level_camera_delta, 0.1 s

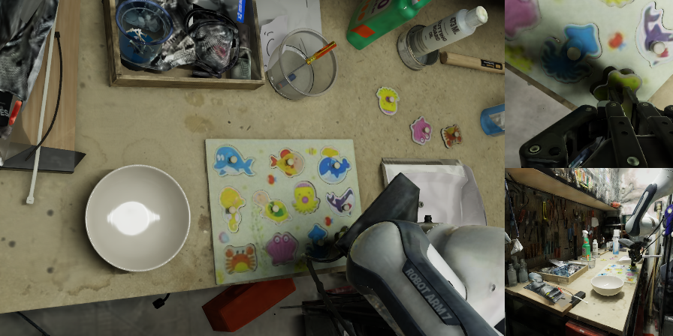R 570 680 15, 13 99 10, 69 -16 70, 11. Camera 715, 47 87 16, 88 -48 0

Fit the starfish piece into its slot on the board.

R501506501500498500489
